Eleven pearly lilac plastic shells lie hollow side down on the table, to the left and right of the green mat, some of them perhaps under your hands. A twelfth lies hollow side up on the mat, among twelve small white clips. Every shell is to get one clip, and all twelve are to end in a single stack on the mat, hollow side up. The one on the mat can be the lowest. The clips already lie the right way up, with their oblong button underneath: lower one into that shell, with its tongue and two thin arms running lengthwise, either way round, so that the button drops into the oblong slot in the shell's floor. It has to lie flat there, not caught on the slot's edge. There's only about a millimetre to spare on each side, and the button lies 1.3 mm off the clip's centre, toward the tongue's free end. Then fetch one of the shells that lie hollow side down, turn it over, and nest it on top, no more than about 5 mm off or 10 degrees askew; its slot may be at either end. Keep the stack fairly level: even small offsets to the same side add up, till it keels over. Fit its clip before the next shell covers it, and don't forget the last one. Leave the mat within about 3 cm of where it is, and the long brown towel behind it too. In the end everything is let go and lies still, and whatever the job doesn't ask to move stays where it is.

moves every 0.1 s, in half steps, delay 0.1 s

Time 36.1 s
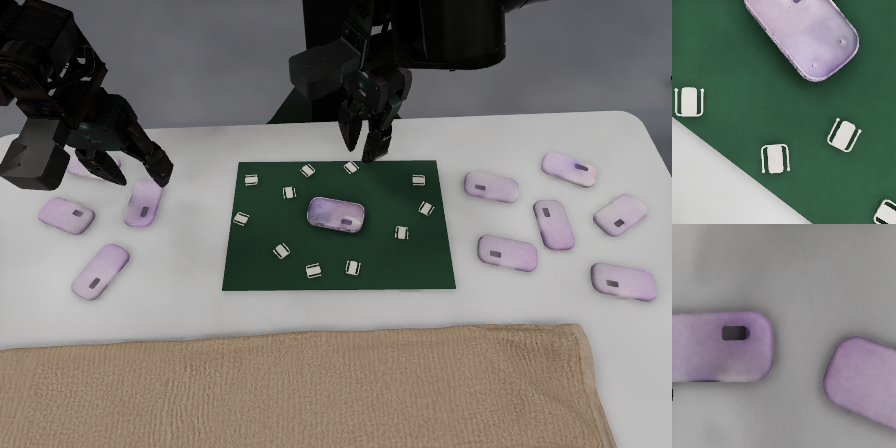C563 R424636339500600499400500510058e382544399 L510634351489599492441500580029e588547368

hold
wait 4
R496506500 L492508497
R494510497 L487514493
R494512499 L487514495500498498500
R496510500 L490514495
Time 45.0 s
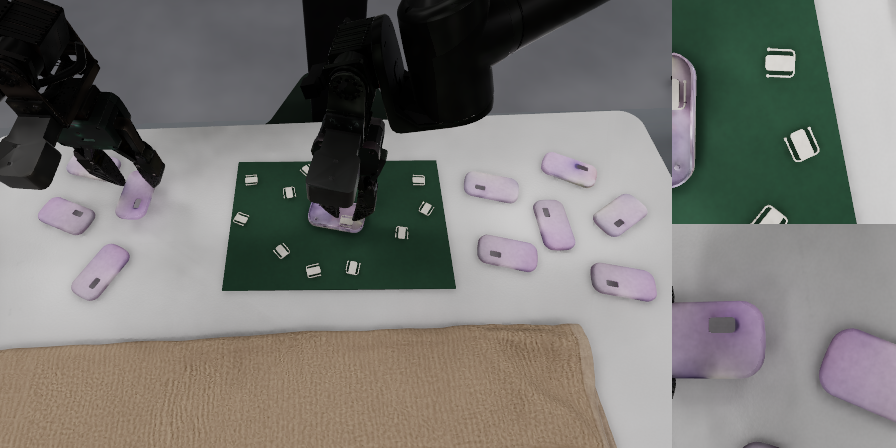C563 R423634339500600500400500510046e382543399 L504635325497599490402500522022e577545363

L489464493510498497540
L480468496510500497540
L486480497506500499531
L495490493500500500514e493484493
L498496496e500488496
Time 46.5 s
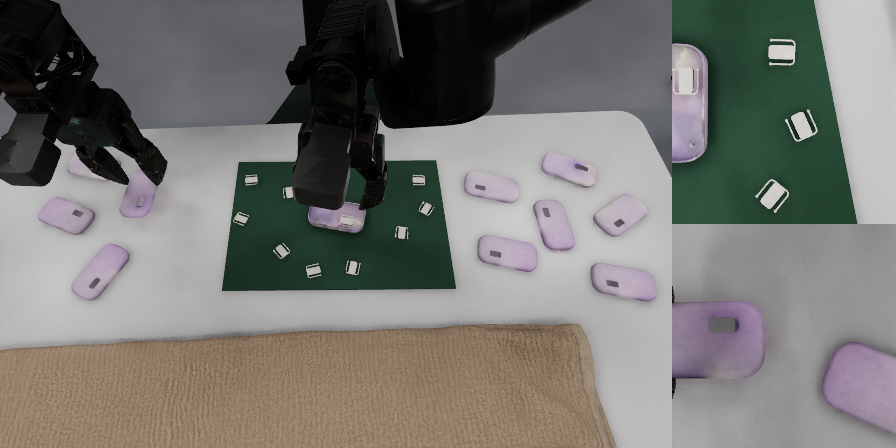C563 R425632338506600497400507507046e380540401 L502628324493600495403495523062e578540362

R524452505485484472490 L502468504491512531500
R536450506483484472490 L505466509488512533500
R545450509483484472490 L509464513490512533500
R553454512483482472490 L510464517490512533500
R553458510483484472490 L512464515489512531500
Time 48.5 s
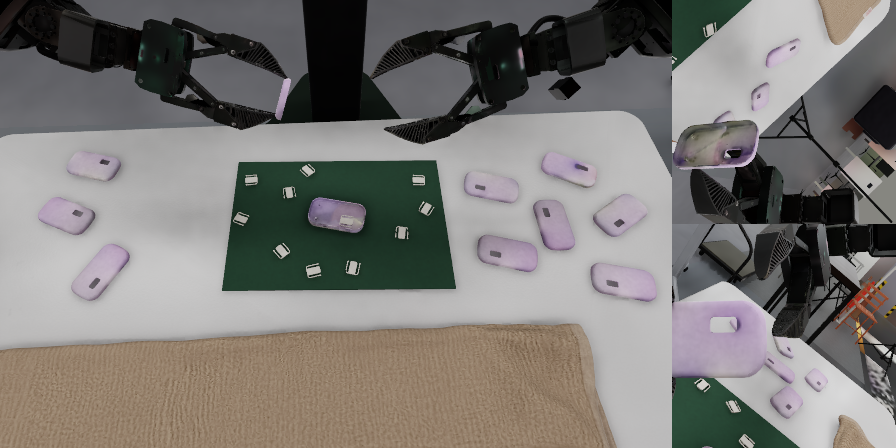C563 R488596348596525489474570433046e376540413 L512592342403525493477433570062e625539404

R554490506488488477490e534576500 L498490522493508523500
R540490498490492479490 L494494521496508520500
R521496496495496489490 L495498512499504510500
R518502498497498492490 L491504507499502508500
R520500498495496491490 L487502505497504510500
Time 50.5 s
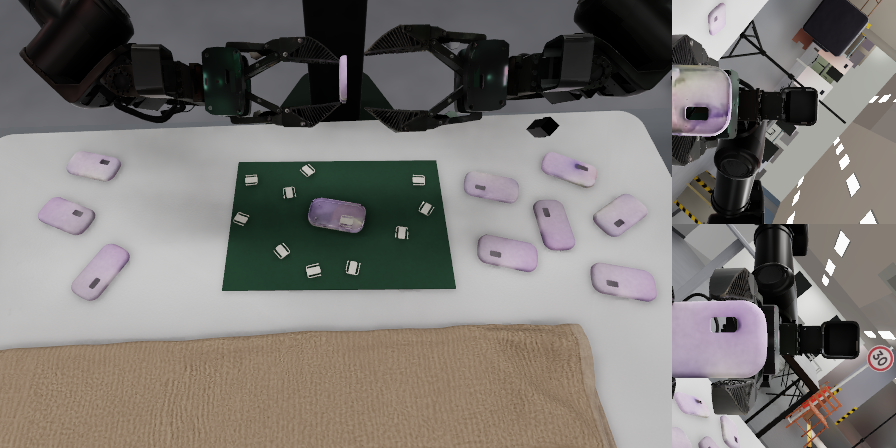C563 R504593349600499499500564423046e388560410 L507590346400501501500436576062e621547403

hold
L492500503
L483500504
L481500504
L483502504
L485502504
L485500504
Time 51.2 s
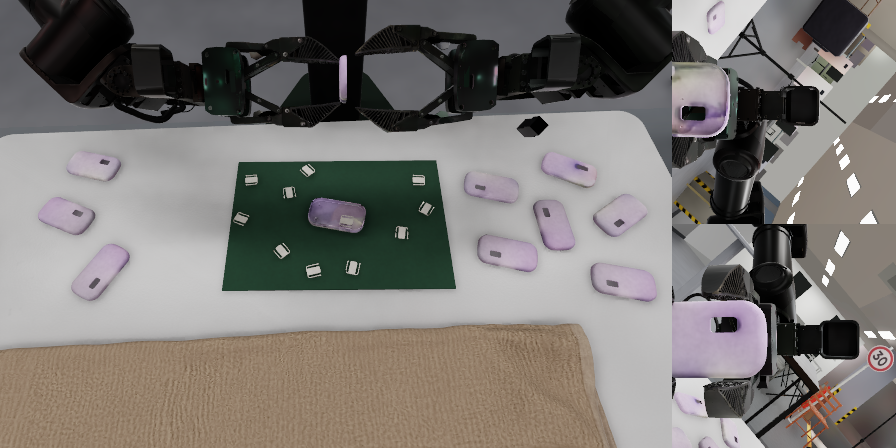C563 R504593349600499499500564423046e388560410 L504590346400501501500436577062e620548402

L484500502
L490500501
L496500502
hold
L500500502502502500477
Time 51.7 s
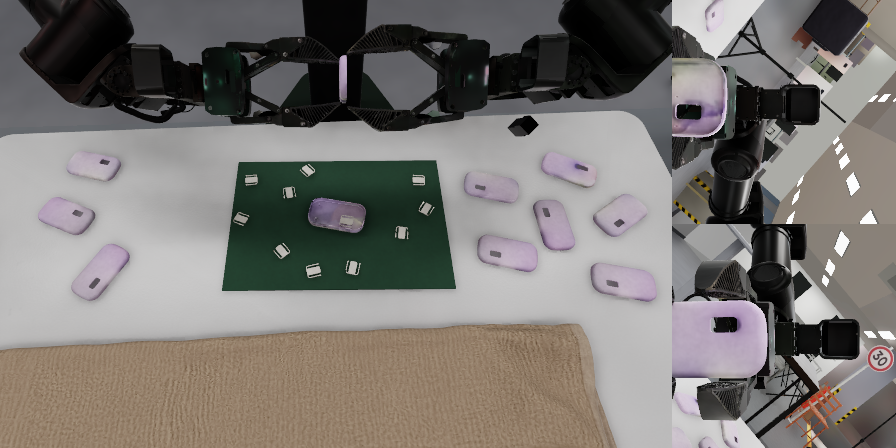C563 R504593349600499499500564423046e388560410 L502590347400500501500436577062e620549402

L500500502502502500477
L500500498500500500482
L500498498500500500492
L498498500500500500493
L498498500500500500493
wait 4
R500500502500498500514
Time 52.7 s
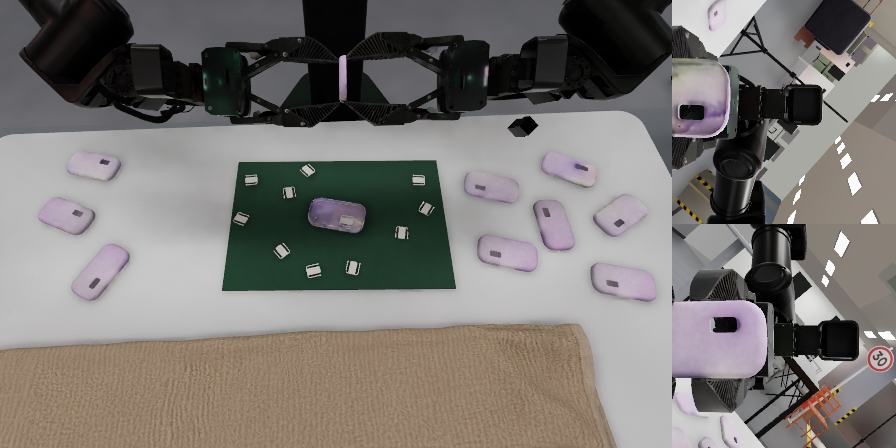C563 R504593349600499499500564423046e388560410 L502590347400501501500435576047e620549402

R500500502500498500514
R502500502500500500512
R500500500500500500505
hold
hold
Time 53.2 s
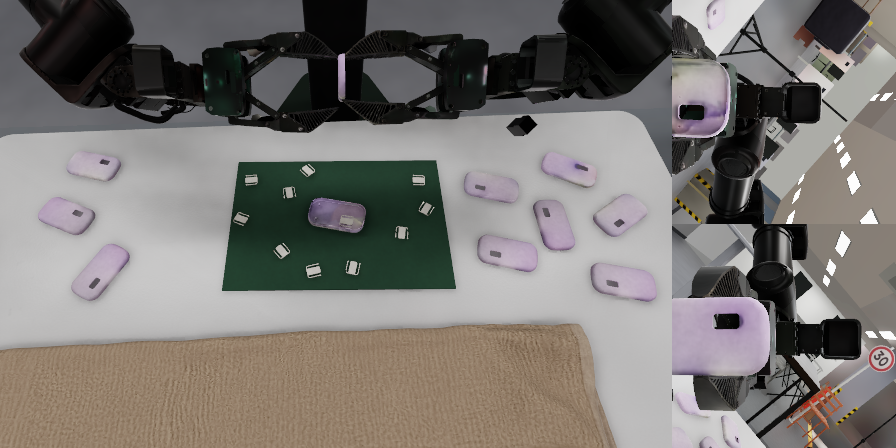C563 R505593349600499500500564423059e388560410 L502590347400500501501435576047e620548401

hold
hold
R490502499503504508500 L508504499497504492490
R480502500506508517500 L516504498492508485490
R464500500508510523500 L525506491486512476490
R456500501509512527500 L528510487483514470490
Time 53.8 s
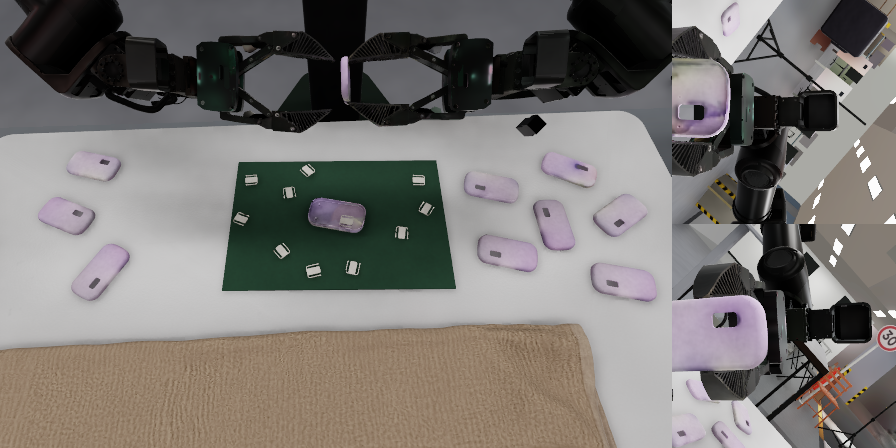C563 R499595349599513493486567427059e382552412 L505592347401514508498440580046e620545399

R450504501509514531500 L526514479481514468490
R447504502511514531500 L523520474483514468490
R445508504511514531470 L515526471483514470490
R445512502509514531470 L511528473483516470490
R447514502509514531476 L509530475485516468490
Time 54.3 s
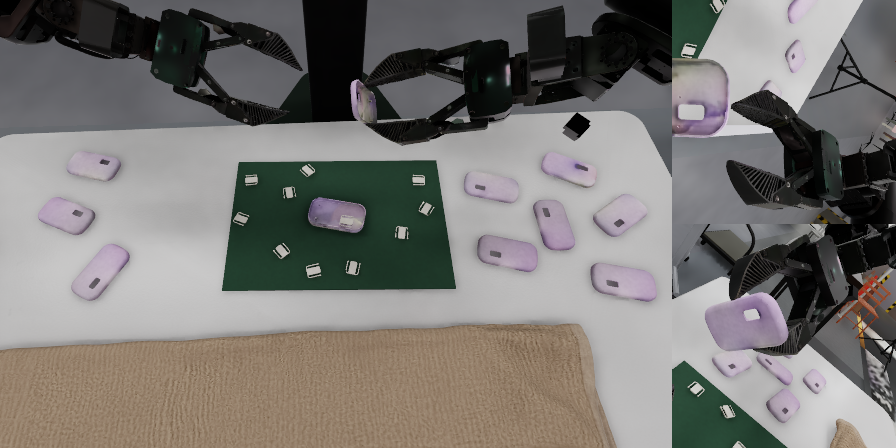C563 R487597348591538483460566436038e375537414 L510599342410540516494452587046e619541393

R450516501511514531490 L507528473483516468490
R450518501511514529500 L505530474483516470490
R450518499509512529500 L503532476485516470490
R450522499511512531500 L502534478485514468490
R454522497509514531500 L501532476483516468490
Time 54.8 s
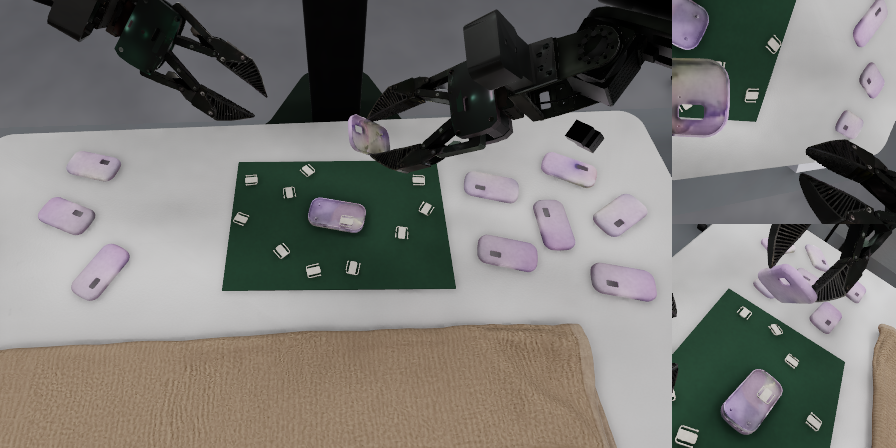C563 R473604348574564478435558450029e372526415 L512608336427566520495466594046e612538382

R456522495509514529500 L500532478483516468490
R456526499511514529500 L498532480485516468490e458498459
R458528494509514529500 L500534478485516468490e456498461
R458530494509514529500 L496532479485516470490
R462532494509514529500 L500536480483516470490
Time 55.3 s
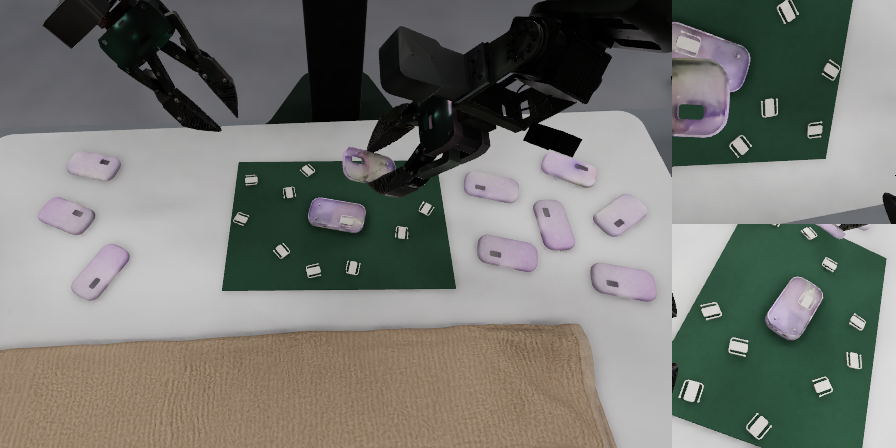C563 R461612348549584477415540465029e373528413 L512617330452586517501481598046e601536372

R464536496511514529500 L500538482485516468490
R468538497511516527500 L500540484485516468490
R468540495511516527500 L500538484485516468490
R484526498506508515500 L501524492490510481490
R492524499505506513500 L501520494492508483490
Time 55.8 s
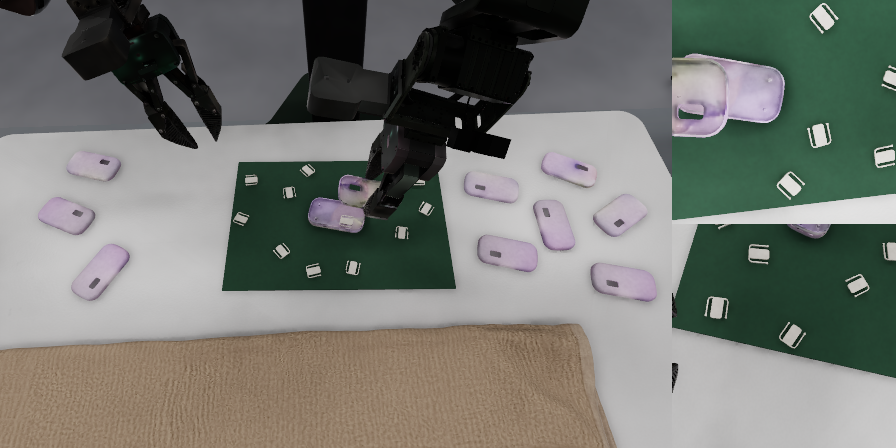C563 R452621347524595480404519479029e377539408 L512626326478597510510492599046e587533363

R482528498506510519500e522542486 L505524488490508479490
R490530501508510517500e524544484 L499524492490510479490
R496518502505504509500 L503516494493506487490
R500514500503504506500 L502512496495504491490
R496516500503506510500 L505514494495504489490
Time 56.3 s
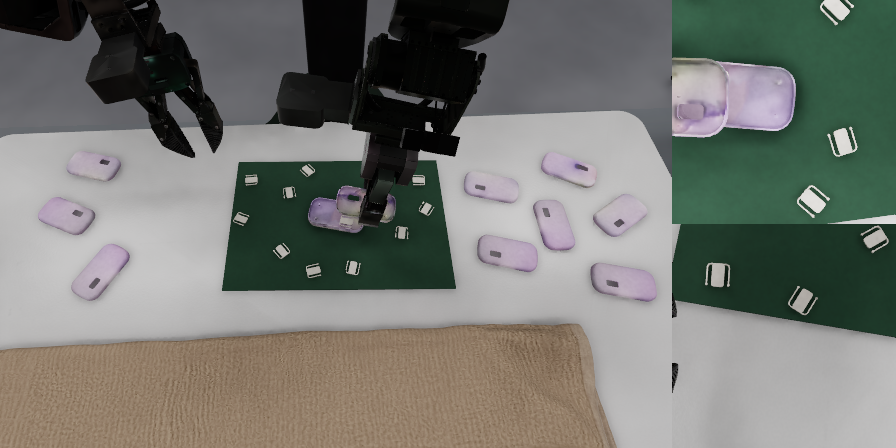C563 R449626347511598482402509485029e380546405 L512630324490599505515496599046e580533360

R500518502505504509500 L500514498495506489490
R500516502505504507500 L502512498495504491490
R496514500503504508500 L502512496495504491490
R498516500503504508500 L502512496495504489490
R500514500503504506500 L502512498495504491490
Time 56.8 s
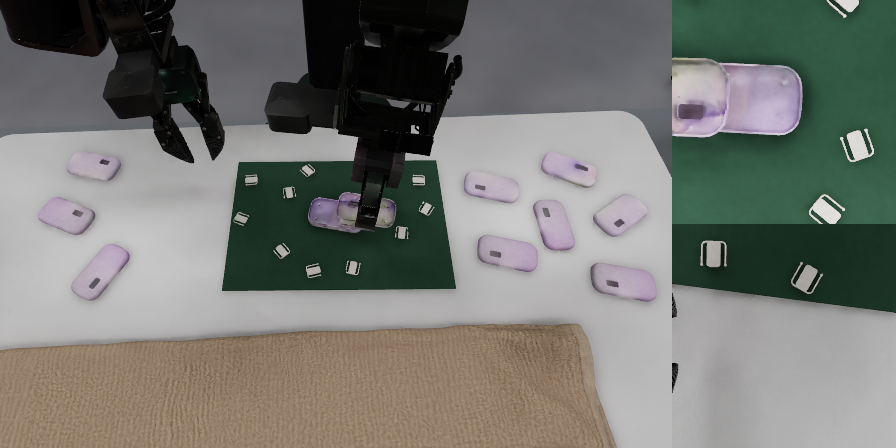C563 R448630347503599485401501488029e383549403 L512633324498600502519499598046e576533358

R502508500 L502506498
Re496492496 L502502498
Re496490496
hold
hold
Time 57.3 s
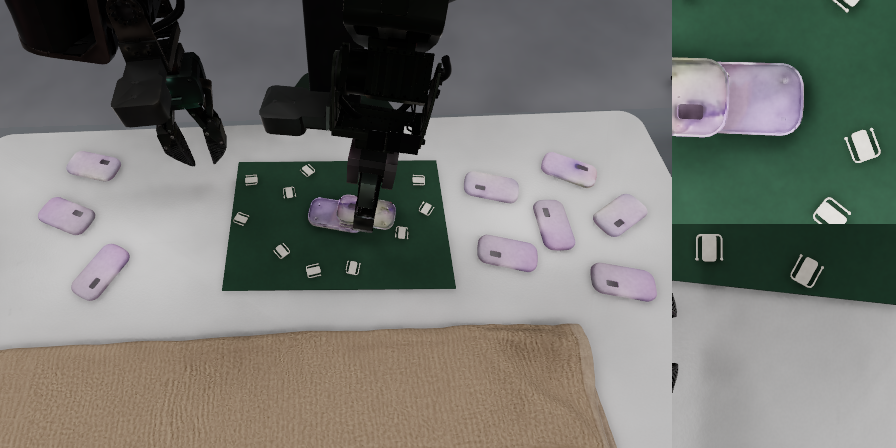C563 R448631347501599486401500490029e384550401 L512633324500600500520500598046e573533358

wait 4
L479504504
L465506506
L459508512
L467508509
L473506509
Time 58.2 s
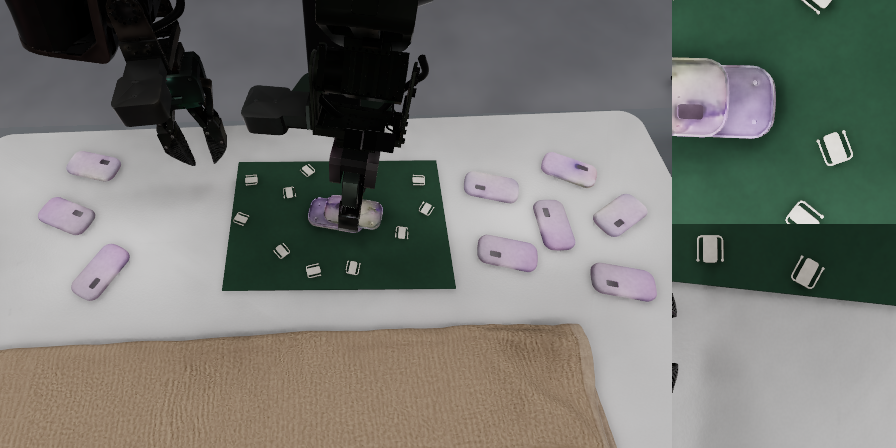C563 R448631347501599486401500490029e384550401 L506634324501600500520500598046e568534357

L477506508
L481504506
L483504506
L487504505
L491510505
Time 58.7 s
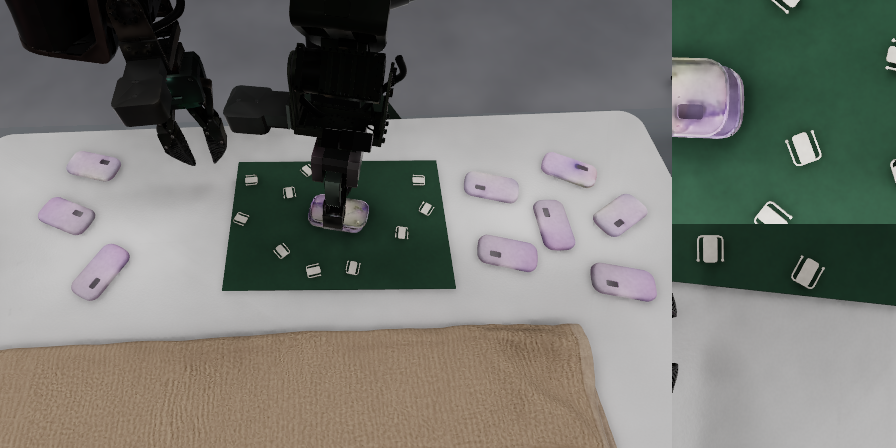C563 R448631347501599486401500490029e384550401 L502635325501600500520500598046e564536357

L498514504
L498512504
L498506504e500514504
L498504502
L499504506
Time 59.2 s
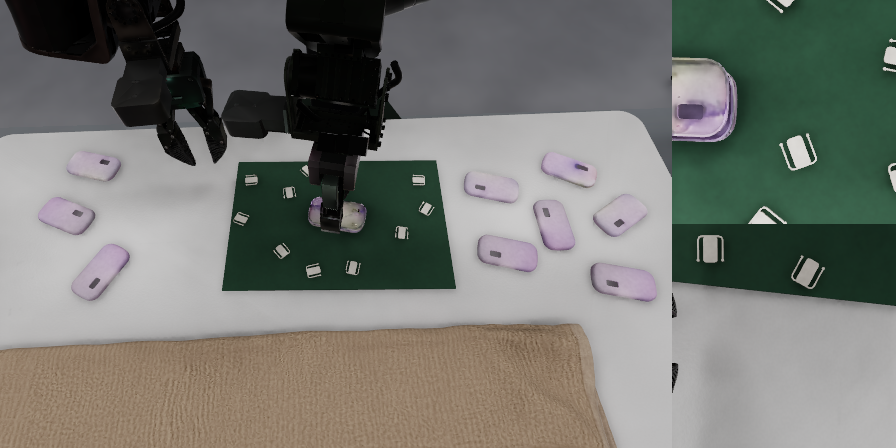C563 R448631347501599486401500490029e384550401 L501637325501600499520500598046e564537358

L502502504
hold
hold
hold
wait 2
L498500504
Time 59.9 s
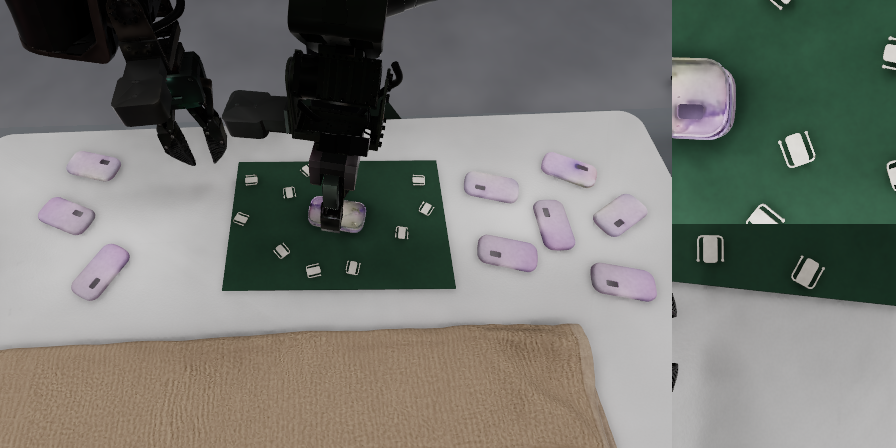C563 R448631347501599486401500490029e384550401 L501637326500600500520500598046e564538358

hold
hold
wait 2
L500500500500500500514
L500500500500500500514
L500500500500500500512
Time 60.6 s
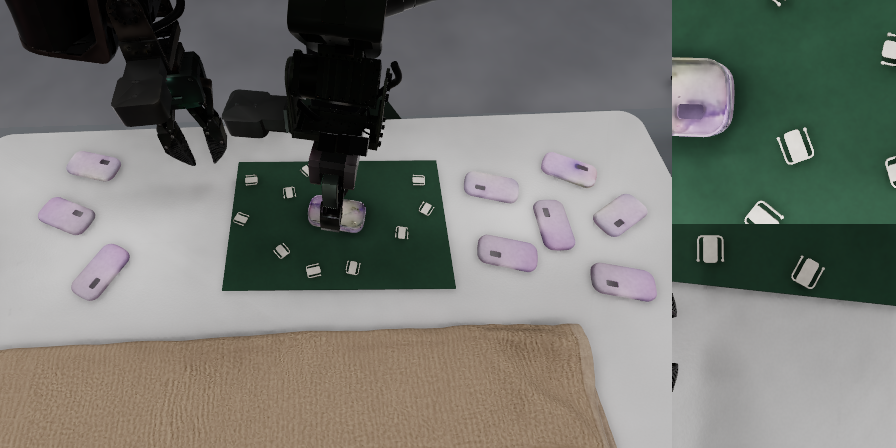C563 R448631347501599486401500490029e384550401 L501637326500600500520500598054e564538358

L500500500500500500506
hold
hold
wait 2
L500490500
L500482500
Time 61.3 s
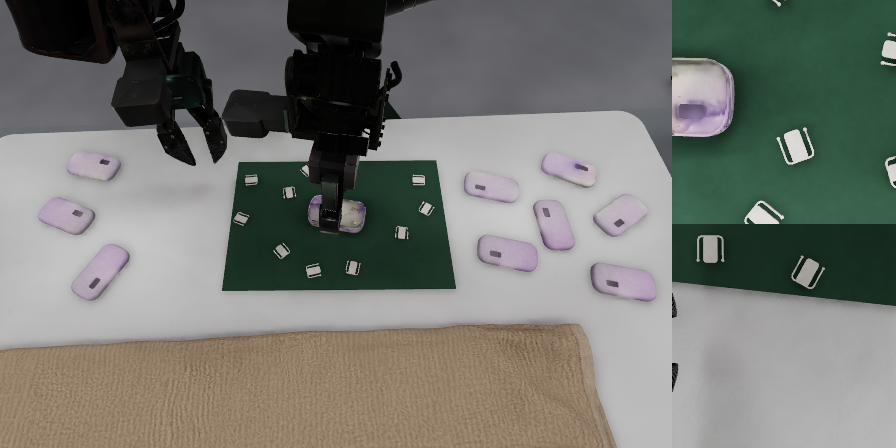C563 R448631347501599486401500490029e385551401 L501637326500600501520499598060e565537358

R528496501 L521474496500494500500
R558494500 L543474495500488500500
R564494503 L543480495500488500500
R554506502e521512472 L549486497498486500500
R550516499e523510470 L564490499498484500500
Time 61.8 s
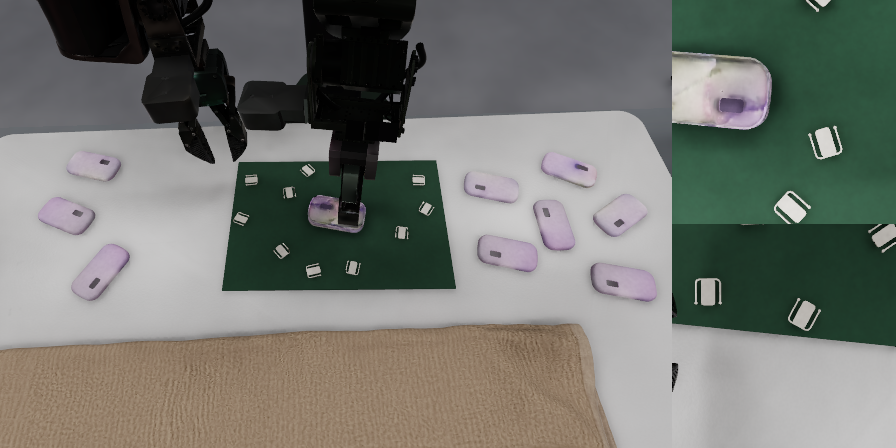C563 R458631347502599486400500490029e389555398 L509631326500600500512499599060e572536359

R554522500 L576492500500482500500
R536516500 L552496502500488500500
R514508499 L550498501500488500500
R498502496e493482487 L562500505500484500500
R498502498e492478485 L578500500500480500500
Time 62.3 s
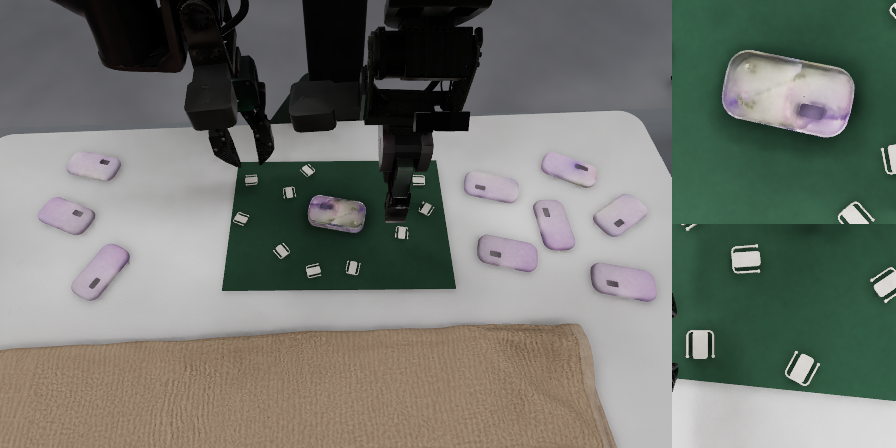C563 R466634347502599486401500490029e393557393 L527630327501600500497500600060e584536362

R496500500 L550500501500488500500
L552500502500488500500
L562500503500484500500
Re495482489 L580502503500480500500e556486526
Re493480487 L550500503500488500500e537484516
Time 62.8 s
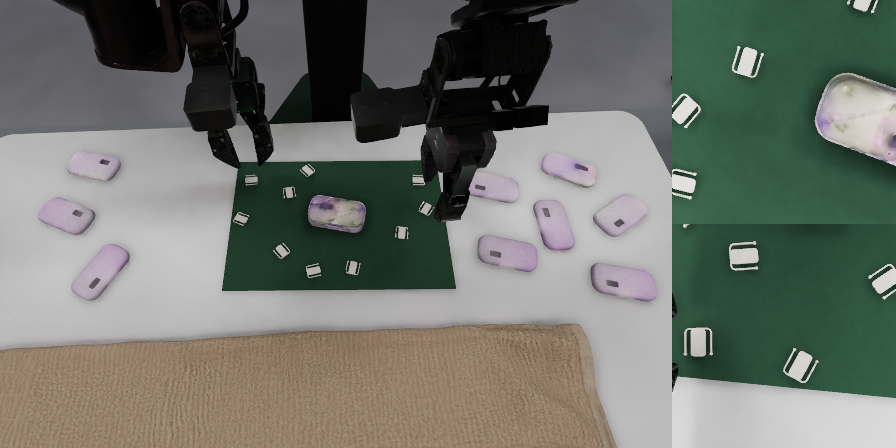C563 R466634347502599486401501490029e392555392 L540631328500600501485499599060e595536367

L555498496498488500500
L565500497500486500500
L580502501500480500500
L550502501500488500500
Re493480487 L552504502500488500500
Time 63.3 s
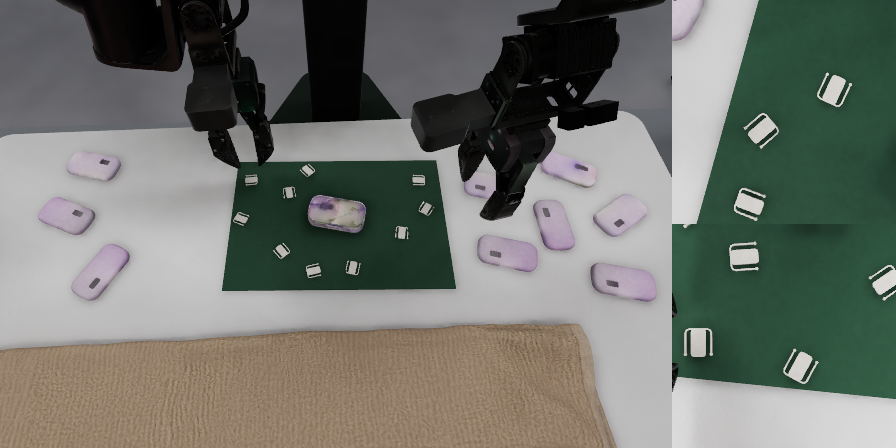C563 R466634347501599486401500490029e392552390 L555630327500600501473500596060e605534373

Re493478487 L562504503500484500500
L580504505500480500500
L552502502500488500500e526482521
L554504500500488500500e524482519
L569502495498484500500
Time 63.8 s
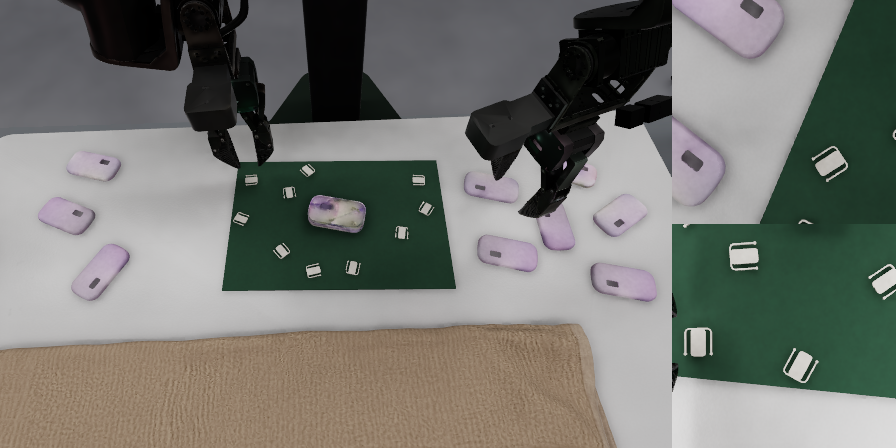C563 R465634347501599486401500490029e391550389 L568631328499600501463499593060e612532380

L585504499498480498500
Re495482489 L554504502500486498500
Re495480487 L552506502500486500500
L564506501500484500500
L582506503500480500500
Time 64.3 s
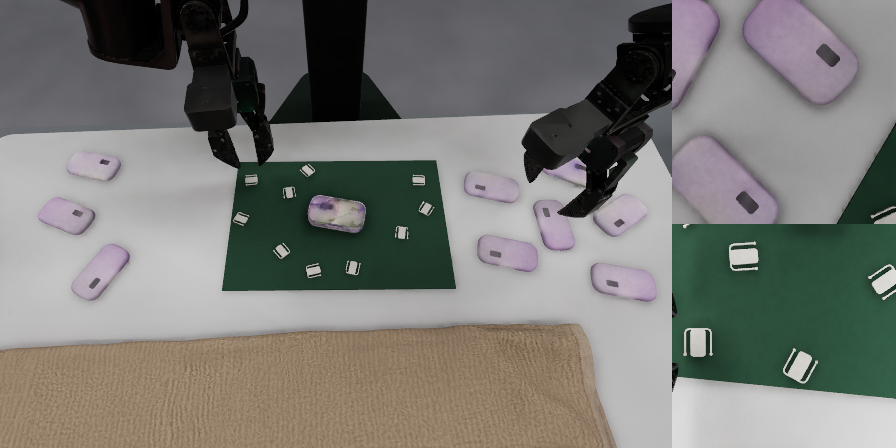C563 R465634347501599486401500490029e391548388 L584632328500600501450500586060e617530386

L554504502500488500500
L556506502500486500500
L564508503500484500500
L580510507500482498500
Re497484490 L556508504500488500500
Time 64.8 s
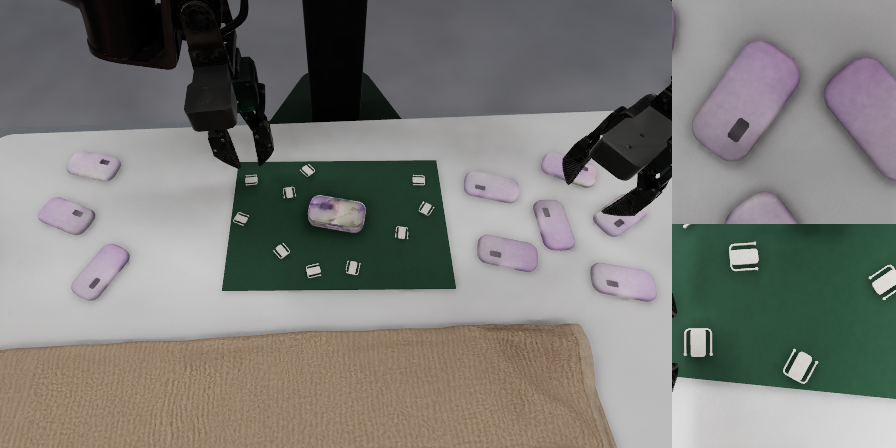C563 R465634347501599486401500490029e391548387 L600633329500600500439500579060e621529391

Re497484490 L546508503500490500500
L544508503500490498500
L544508505502490498500
L534506504502492500500
L530506503500492500500
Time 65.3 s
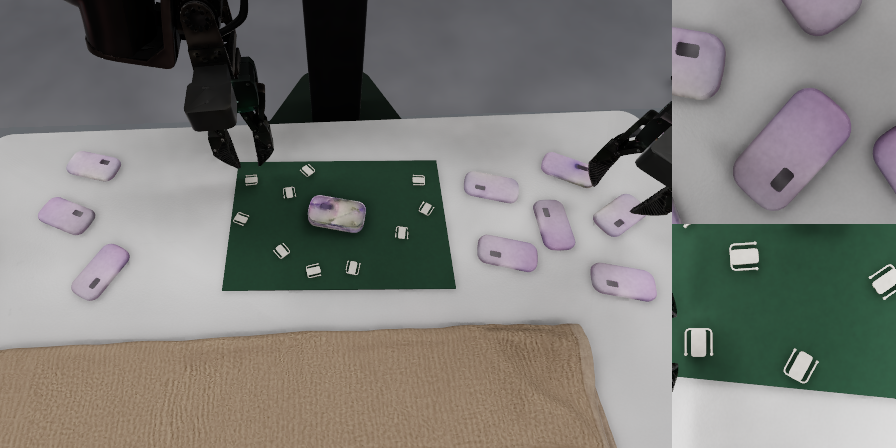C563 R465634347501599486401500490029e390546386 L609635329500600501433499574060e623529394

L526504503500494498500
L522504502
Re499486492 L518502500500496500500
Re499484492 L520504502
L520504502500494500500
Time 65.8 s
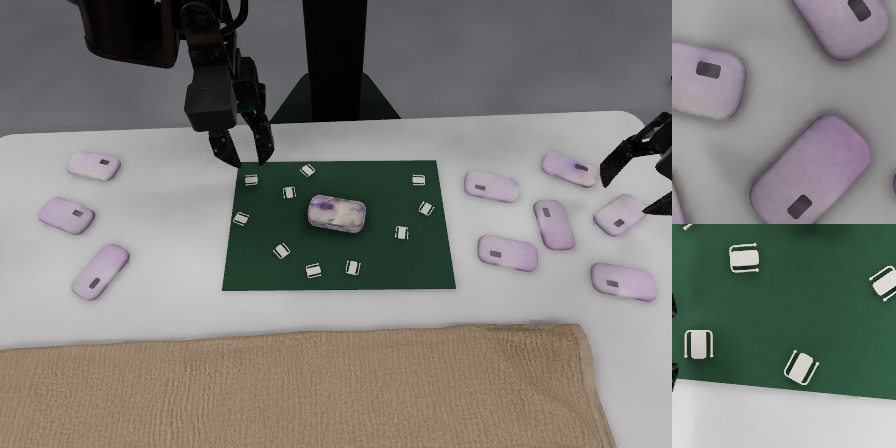C563 R465634347501599486401500490029e390545386 L613635329500600501430499572060e624529395

L516504502
L510502503
L506500501
L504500500
hold
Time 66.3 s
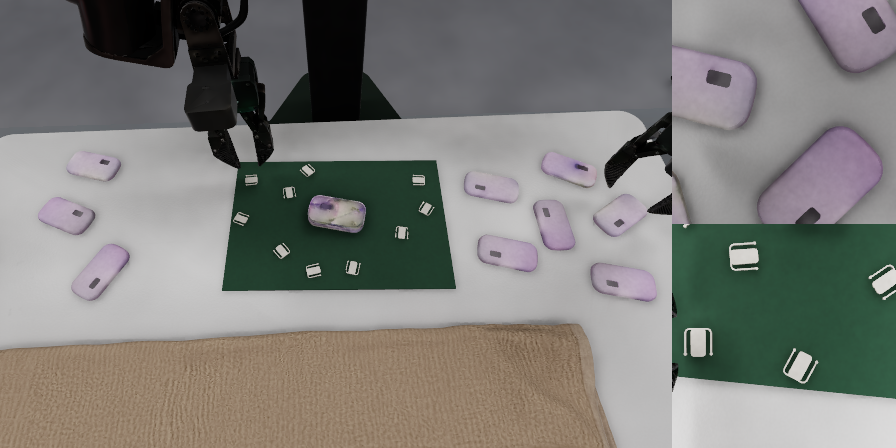C563 R465634347501599486401500490029e390544385 L614636329500600501429499571060e624529395

hold
hold
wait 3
L506506497500512500500
L513514495500524500500
R499508488 L516516500500526500500
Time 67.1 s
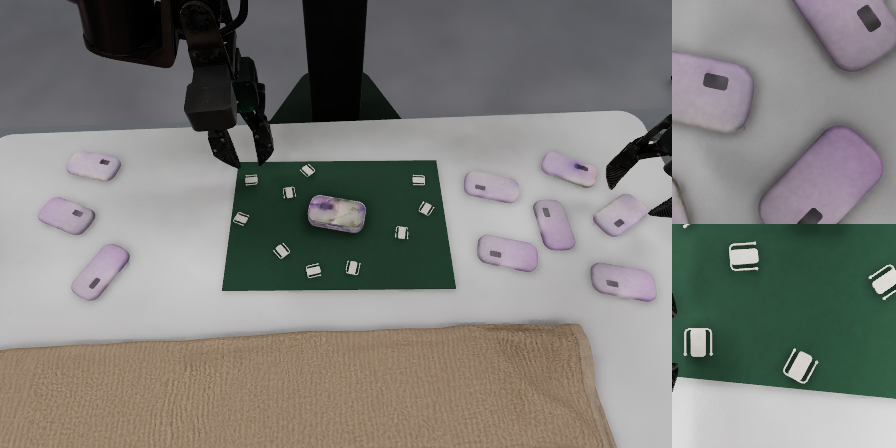C563 R466634347502599486401500490029e391544385 L616637328500600500437500578060e624529396

R500512480 L514512501500520500500
R498514478 L512508501500516498500
R498512482 L508506499502512498500
R497512490 L504510500
R498514496 L500512498
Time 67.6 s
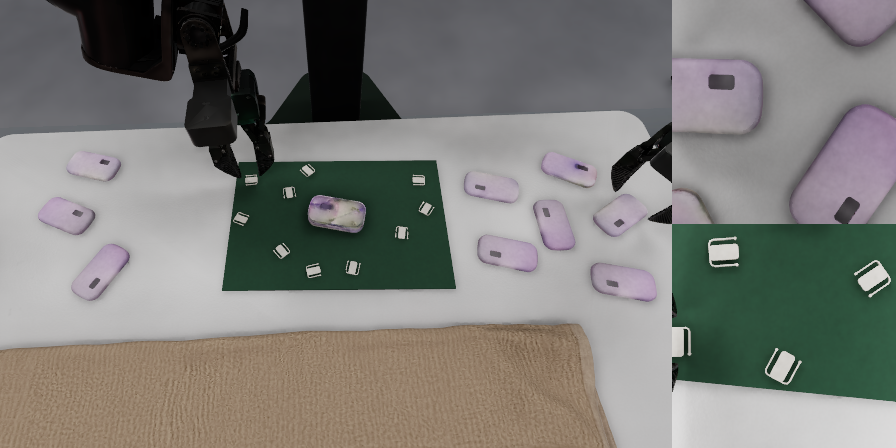C563 R466636343502599486401500490029e392545384 L618639328500600501446499584060e624529397

R500514500 L498512500
R500514500 L498512502
R498516500 L498510502
R498512500 L498506504
R498506500e500494496 L498504504
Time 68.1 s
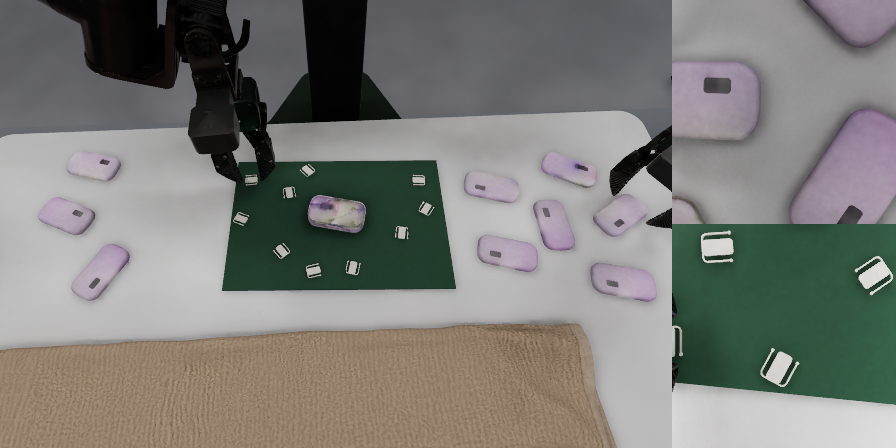C563 R465639343502599486401500490029e392545383 L618641328500600501446500584060e624530396

Re501492494 L498502502
L498502502
L498502502
hold
hold
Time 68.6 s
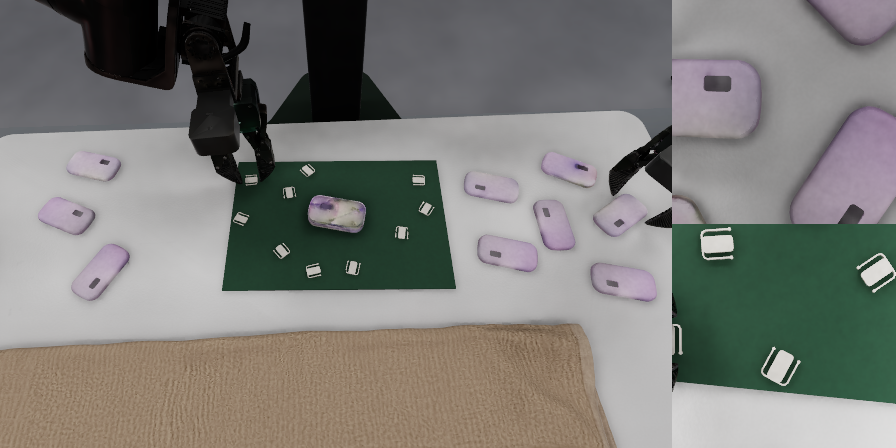C563 R466640343502599486401500490029e392545383 L618642328500600501446499584060e624530396

hold
R500502500
R500504500
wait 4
R500504500
R500504500
R500504500
R500504500
R500504500
R500504500
R500504500
R500504500
R500504500
R500504500
R500504500
R500504500
R500504500
R500504500
R500504500
R500500502
R500496502
R500496502
R500496502
R500496502500500500485 L500500500500500500479
R500498500500500500485 L500500500500500500479
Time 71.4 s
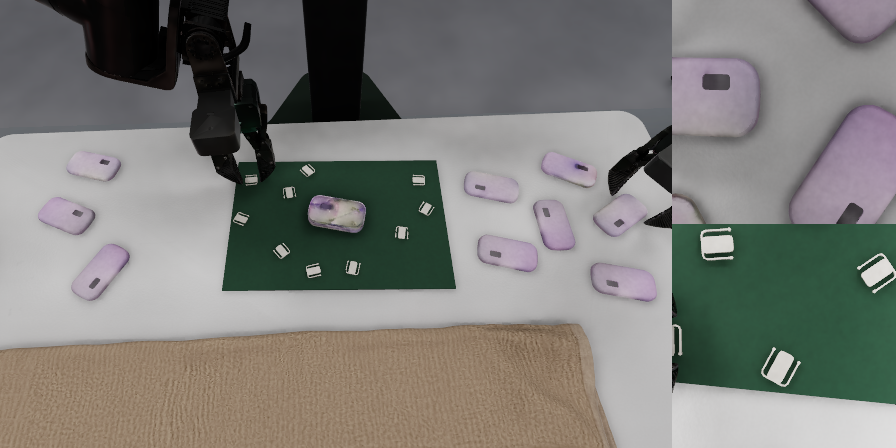C563 R465639344501599486401500490026e393545383 L618642328500600501446499584056e624530396

R500498500500500500488 L500500500500500500483
R500498500500500500495 L500500500500500500493
R500500500500500500495 L500500500500500500493
R500500500500500500495 L500500500500500500493
R500500500500500500505
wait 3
R515482494500506500500 L500470500
R531466489500512500500 L500440500
R556464480498514498500 L503452494
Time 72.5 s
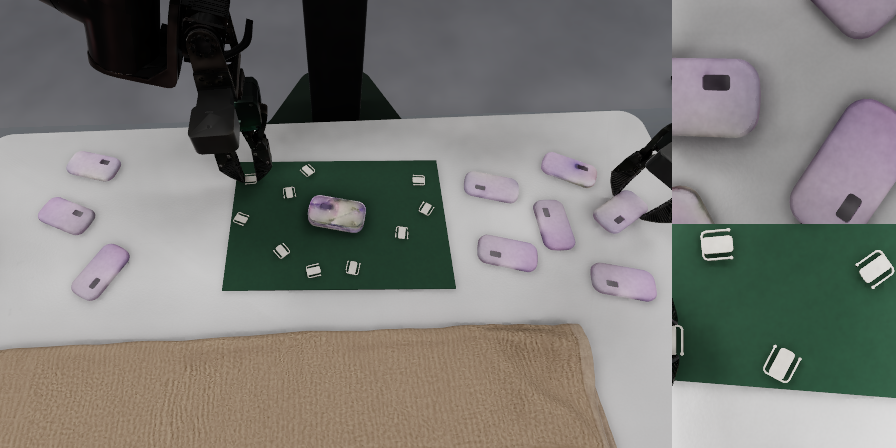C563 R468636343500599487400499494019e395546381 L618636329500600502446498584046e624529396

R567474477498514498500 L501482494
R565482479498514498500
R565488477500514500500
R565492477500516500500e555506460
R563494479500514498500e552498461
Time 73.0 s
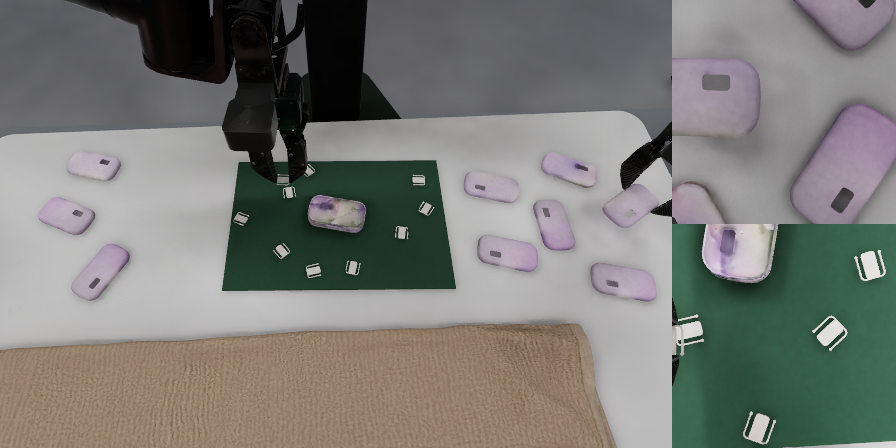C563 R484632337499599486400500508019e404549374 L617634328500600501446499584046e625527398

R534498485500506500500
R525502489500506502500
R525506489500508502500
R531506491500506500500e531488475
R523506492500506500500e525480474
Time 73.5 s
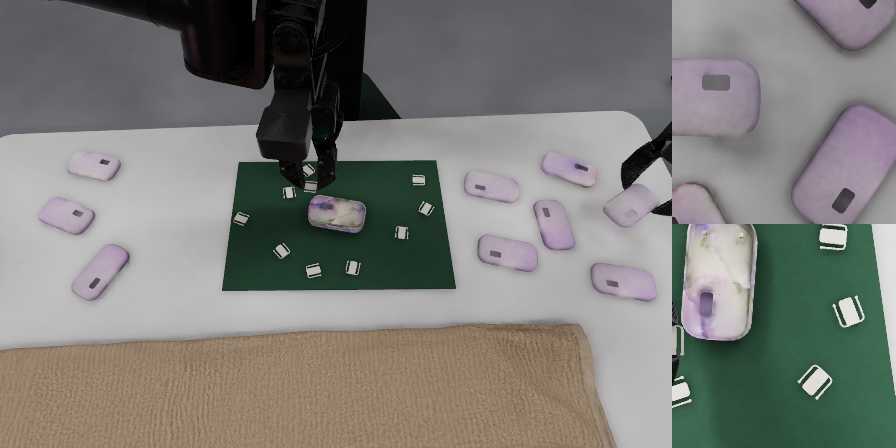C563 R493632334499599486401501515019e413549369 L618634328500600501446499584046e625527398

R515502490
R513504493500504502500
R513504495
R514504498500504500500e516482482
R515504496e518476480
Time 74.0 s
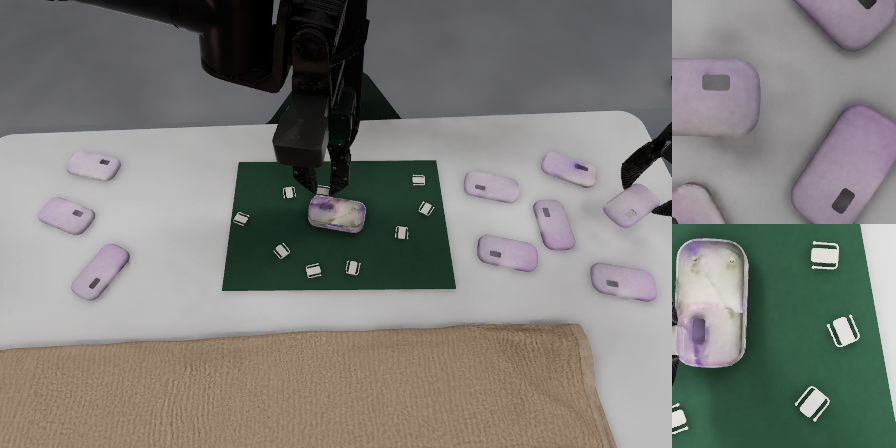C563 R497632333498599487402501519019e417547365 L618634328500600501446499584046e625527398

R507502493
R502502496
hold
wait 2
R499506492500504500500
R500508484
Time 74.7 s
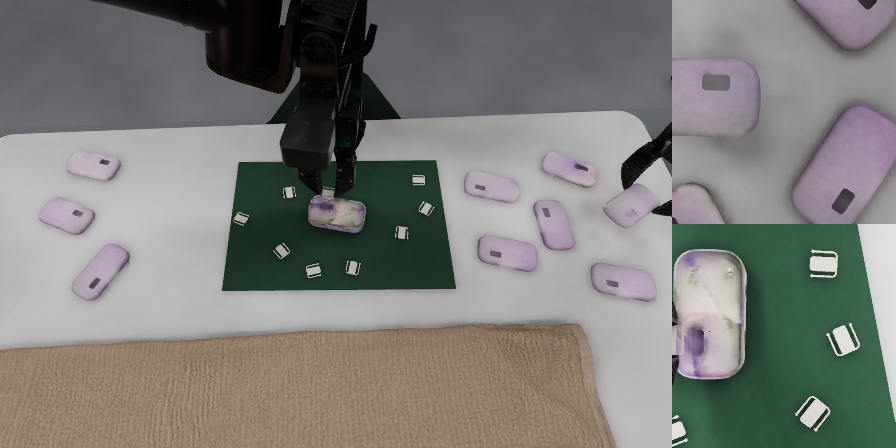C563 R498633332497599486402500520019e419544363 L618634328500600501446499584046e625527398

R500508484500504500500
R499506486e509482489
R499504490e507478487
R495506491
R496512498
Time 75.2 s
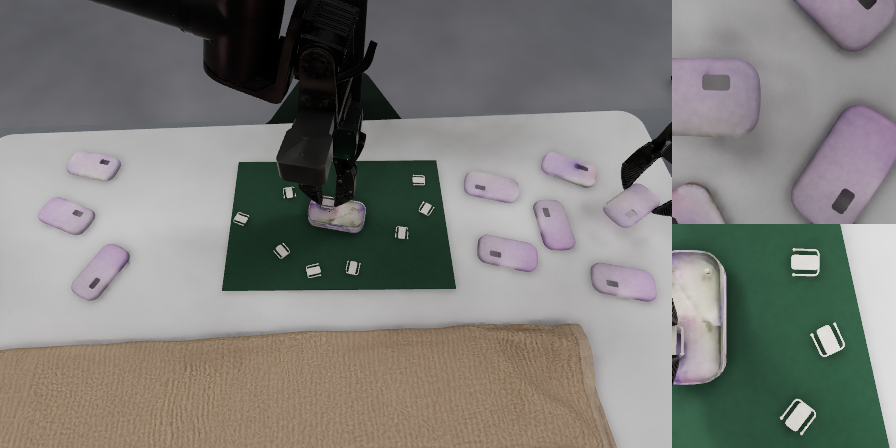C563 R497634329497599486402500521019e421542361 L618634328500600501446499584046e625527398

R498514502
R498510502
R500504502e505492494
Re505490494
hold
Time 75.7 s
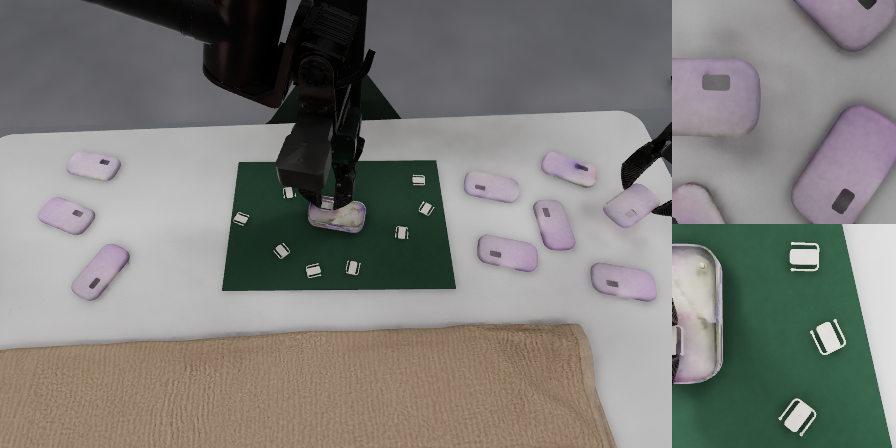C563 R497636328497599486402500522019e421542361 L618634328500600501446499584046e625527398

hold
hold
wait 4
R500500500500502500514
hold
hold
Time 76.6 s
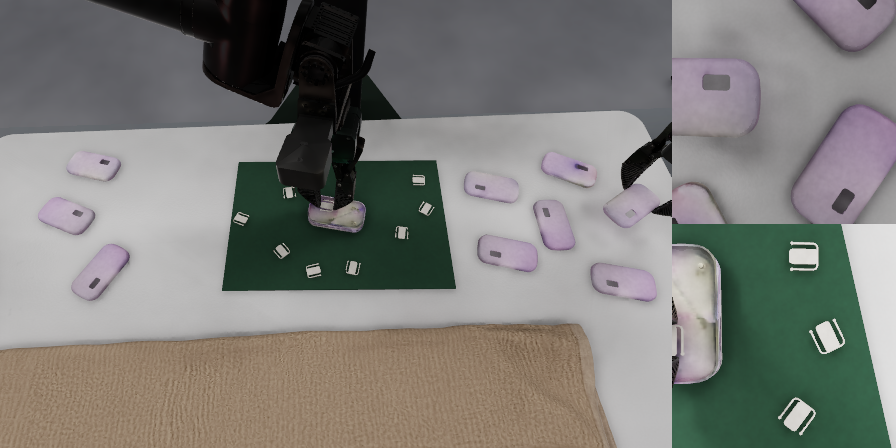C563 R497636329497599486402500522027e421541361 L618634328500600501446499584047e625527398

R498500500502500500494
R498500500502500500491
R498500496500500500492
hold
hold
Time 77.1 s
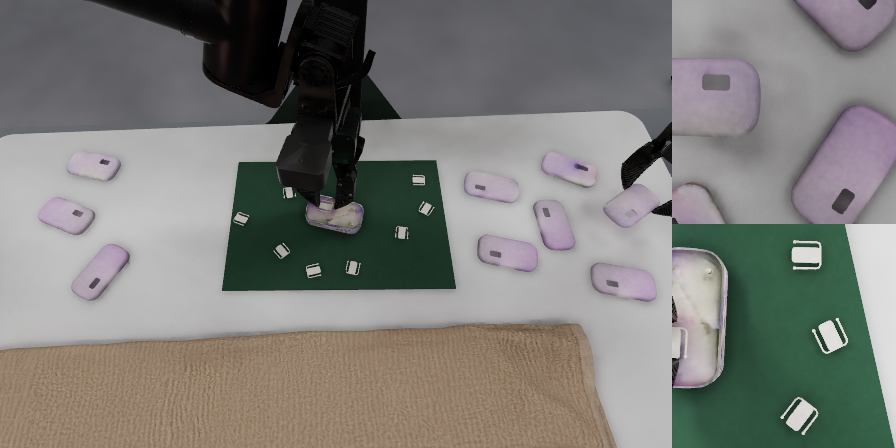C563 R497636329497599486402500522022e421541361 L618634328500600501446499584047e625527398

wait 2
R500492500
R502484500
R504472500506500499500
R506466501510500497500
R509464493510502497540
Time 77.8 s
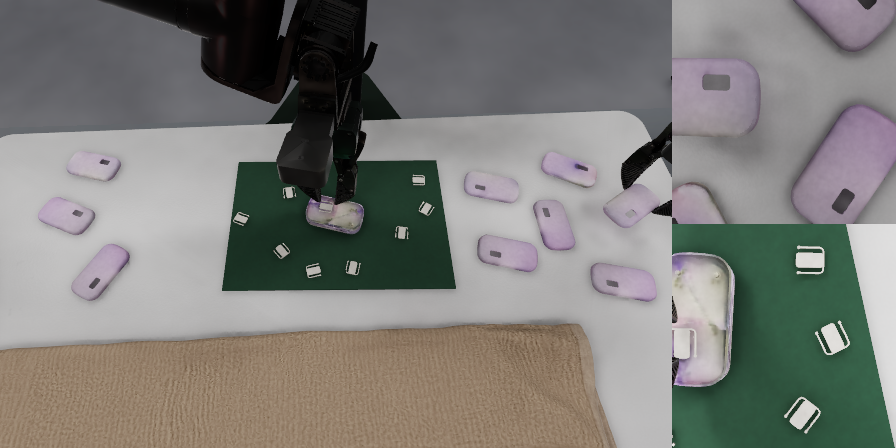C563 R498632329498600490402500521022e421539360 L618634328500600501446499584047e625527398

R515466494512502497540e514470485
R513480495506500499531e513476487
R503492492500500500513
R496502502
hold
